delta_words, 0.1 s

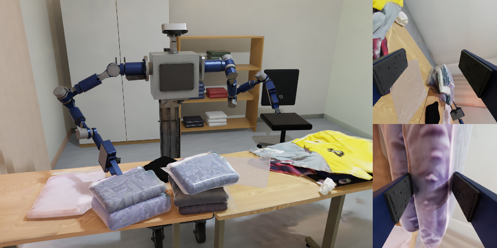R -331 719 1231, 54 47 -70, 29 -88 -37, 49. L 545 501 1673, -2 31 -95, -35 -89 -29, 72. Camera 848, 0 34 94, 100 0 0

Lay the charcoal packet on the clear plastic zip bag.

R left 14 away 19 tipaway 0 close 18 L right 0 open 1
